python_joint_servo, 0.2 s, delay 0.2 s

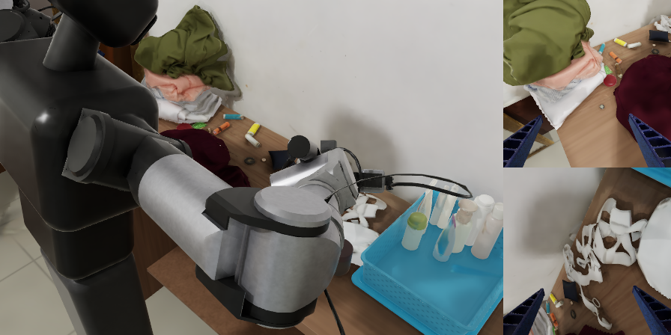R joints 30 -98 -19 -135 -55 22 23, 400 -273 134, 72 29 -63, -46 -47 -75, 103. L joints 65 50 69 -131 127 52 137, 244 410 216, 76 -32 -57, -40 -92 -1, 103. Camera -229 -708 790, 52 57 -64, 74 -67 0
right.servo_j([0.517, -1.703, -0.333, -2.354, -0.954, 0.379, 0.395])
right.gripper.move(0.103)
left.servo_j([1.142, 0.868, 1.213, -2.284, 2.208, 0.908, 2.398])
left.gripper.move(0.103)

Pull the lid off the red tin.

right.servo_j([0.109, -1.763, 0.003, -2.319, -1.287, 0.762, 0.517])
